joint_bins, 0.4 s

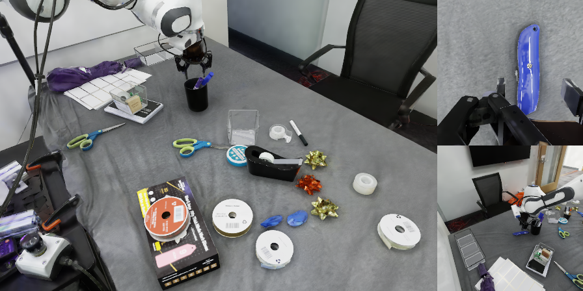R joints 7 59 8 -69 2 134 123, 757 198 74, 7 16 -98, 90 -43 -1, 65. Camera 264 -724 629, 40 63 -67, 82 -57 -6

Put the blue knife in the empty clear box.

130 136 127 138 128 126 129 186
